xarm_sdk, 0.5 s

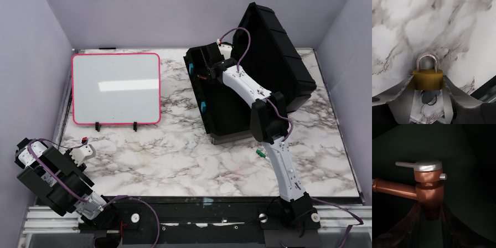R 559 -83 50, 64 -12 -76, -21 -98 -3, 25. L 148 448 19, 23 -29 -93, -77 -64 1, 35. Camera -157 43 956, 48 0 -88, 0 -100 0
right.set_servo_cartesian([558.7, -82.8, 50.0, -177.8, -40.7, -13.8])
right.set_gripper_position(227)
left.set_servo_cartesian([147.8, 448.3, 19.0, 179.4, -21.7, -50.0])
left.set_gripper_position(318)

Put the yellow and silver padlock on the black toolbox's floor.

right.set_servo_cartesian([571.9, -94.8, 53.0, -177.3, -43.8, -16.6])
right.set_gripper_position(0)
left.set_servo_cartesian([147.9, 448.4, 19.0, 179.5, -21.7, -50.0])
left.set_gripper_position(0)
